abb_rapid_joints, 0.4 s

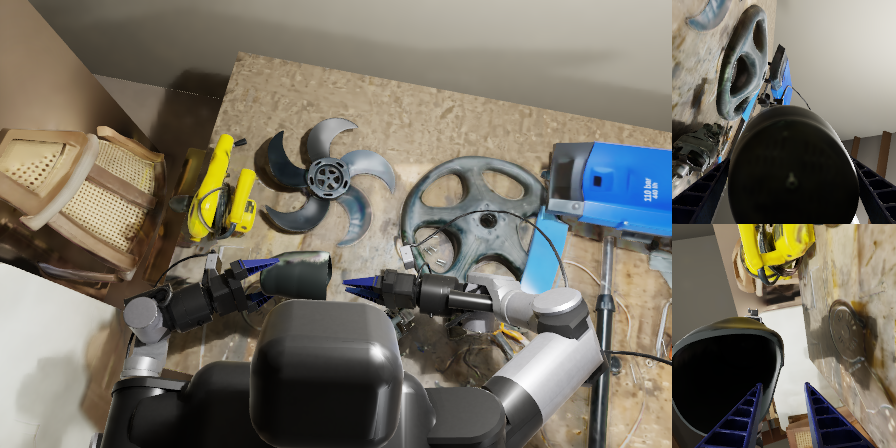R joints -58 -59 106 -81 -32 -53 27, 303 -62 162, 20 96 -22, -18 -18 -97, 36. L joints 8 21 3 -96 110 67 79, 313 93 200, 47 -88 -10, 34 7 94, 95. Camera 25 -28 1323, 34 0 -94, 4 -100 1
T_ROB_R: MoveAbsJ [-57.6,-58.7,105.9,-81.3,-32.2,-52.8,27.3], vmax, fine, tool0;
T_ROB_R: g_MoveTo 36.4;
T_ROB_L: MoveAbsJ [8.3,20.6,3.1,-96.2,110.0,66.6,79.3], vmax, fine, tool0;
T_ROB_L: g_MoveTo 94.5;

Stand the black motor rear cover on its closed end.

T_ROB_R: MoveAbsJ [-57.7,-57.8,105.4,-81.7,-32.4,-51.0,26.9], vmax, fine, tool0;
T_ROB_R: g_MoveTo 36.3;
T_ROB_L: MoveAbsJ [8.4,20.6,3.1,-96.2,110.1,66.6,79.2], vmax, fine, tool0;
T_ROB_L: g_MoveTo 54.3;
